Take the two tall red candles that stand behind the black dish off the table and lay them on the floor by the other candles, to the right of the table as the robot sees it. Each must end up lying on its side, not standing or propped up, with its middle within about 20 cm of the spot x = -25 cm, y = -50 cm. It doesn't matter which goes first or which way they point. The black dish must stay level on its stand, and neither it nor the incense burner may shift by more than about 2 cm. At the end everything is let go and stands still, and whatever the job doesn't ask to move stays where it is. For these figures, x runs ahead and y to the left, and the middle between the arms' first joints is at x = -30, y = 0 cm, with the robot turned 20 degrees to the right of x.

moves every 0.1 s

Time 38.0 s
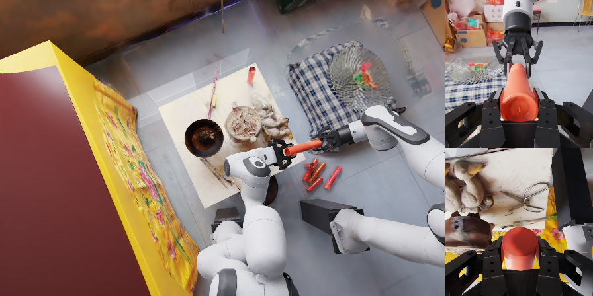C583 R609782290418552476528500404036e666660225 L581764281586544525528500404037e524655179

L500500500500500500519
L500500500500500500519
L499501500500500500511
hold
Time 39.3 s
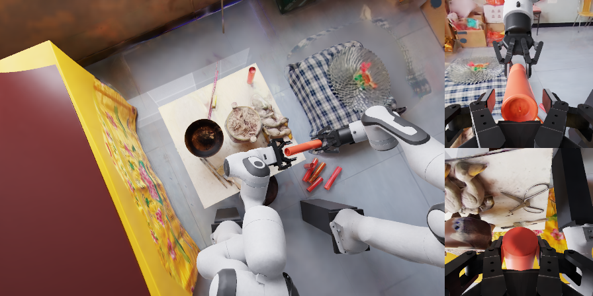C583 R609782290418552477527500404036e666660225 L580764281587544524527500404064e524655178

R528516502 L470486492500500500526
R541526501500499499490 L457477487500500500516
R555541491500497498490 L449472484501499500507
R562552483500496497490 L447469482
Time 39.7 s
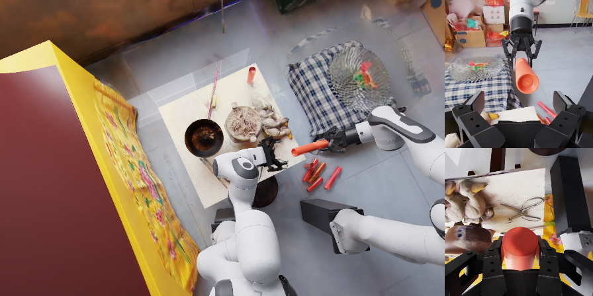C583 R621787290419554477528501404036e669661228 L569759280587543523526499404085e524655174

R565559476500496496490 L458473483
R564563471500496496490 L469478484
R563564468501495495490 L484486488
R562563466501495495490 L493492491
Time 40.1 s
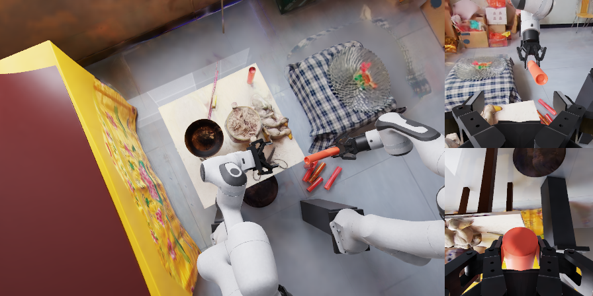C583 R640803283422558476530501405036e678666234 L559754277587543525527500404085e526656166

R562562466501495494490 L498496494
R562562466501495494490 L499497495
R562562466501494494490 L499497496
R563562467501494494490 L499497497
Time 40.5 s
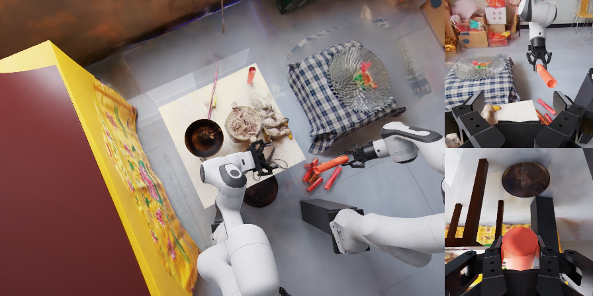C583 R659819273427563475533502406036e687672240 L559753276587543525527500404085e527657164

R563562468501494494490 L499497498
R564563470501494494490 L499498499
R565564470501494494490
R566565469501494494490
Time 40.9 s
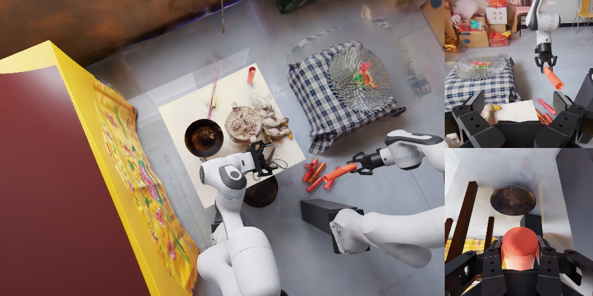C583 R678834265432568474537502407036e696680245 L559752275586543525528500404085e527657162

R566566469501494494490
R566566468501494494490
R566566468501494494490
R567566467501493494490
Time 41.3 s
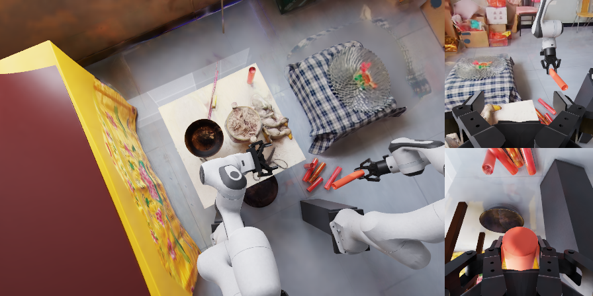C583 R694848257436572474539502408036e705690249 L559752275586543525528500404085e528657162

R566567468501493494490
R566569468501493493490
R562573470501493492490
R559577471501493491490
